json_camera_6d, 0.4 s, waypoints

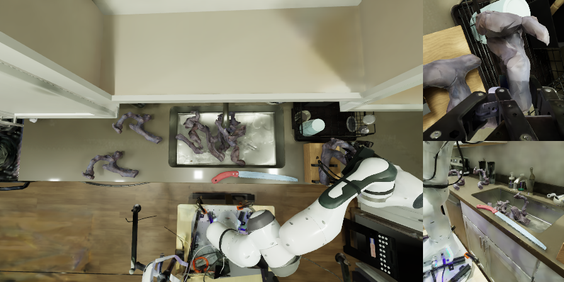R 640 24 866, -2 -46 89, 29 -85 -43, 28. Camera 1150, -6 -10 -99
{"arm": {"position": [0.640, 0.024, 0.866], "rotation": [-0.956, -0.255, -0.147, 0.293, -0.853, -0.432], "gripper": 0.028}}

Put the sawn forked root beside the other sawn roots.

{"arm": {"position": [0.624, 0.015, 0.781], "rotation": [-0.957, -0.248, -0.150, 0.289, -0.857, -0.426], "gripper": 0.000}}
